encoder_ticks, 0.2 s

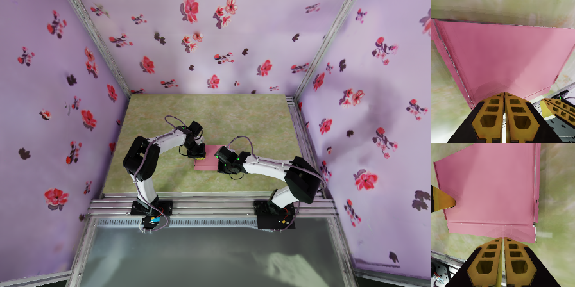R joints 54 85 47 -29 4 59, 196 -50 50, 27 28 -92, -4 -95 -30, 0. L joints -32 105 68 -44 24 -31, 264 58 42, -10 -41 -91, -2 -91 41, 0. Camera -165 -5 951, 50 -1 -87, 0 -100 1
2664,3011,2579,1717,2090,2719,0,1686,3244,2820,1549,2321,1692,0

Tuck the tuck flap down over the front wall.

2661,3023,2575,1740,2064,2708,0,1687,3248,2821,1545,2320,1692,0
